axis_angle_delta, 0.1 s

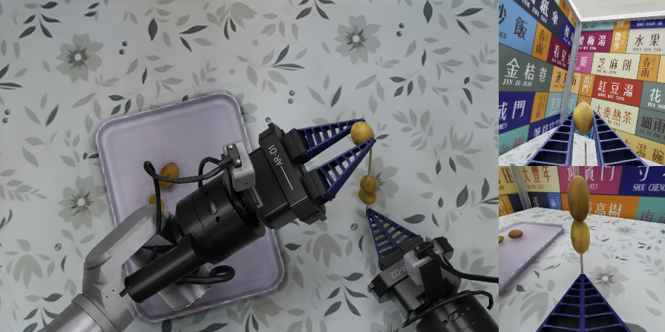R 349 -149 53, 85 49 -19, 50 -86 0, 2. L 395 -106 290, 40 -81 42, -92 -35 20, 24. Camera 134 28 1151, 26 -1 -97, -3 -100 0

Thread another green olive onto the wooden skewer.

right position: 0.0 0.0 0.0; rotation: 0.23 -0.92 0.32 0.1; gripper: 0.0
left position: -0.3 -0.3 0.0; rotation: -0.37 -0.89 -0.27 1.6; gripper: 1.9
